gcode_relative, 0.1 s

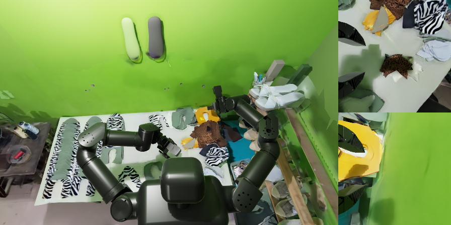R 634 -312 131, 50 -1 -86, 13 -99 8, 68. L 319 15 111, -6 -32 -95, -73 66 -18, 56. Camera -90 49 1233, 54 -3 -84, -6 -100 -1

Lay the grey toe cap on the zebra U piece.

T1 G91 G1 X0.0 Y0.0 Z0.0 A0.0 B0.0 C0.0 S69.2
T2 G91 G1 X0.0 Y0.3 Z-2.7 A2.1 B0.0 C0.5 S55.9
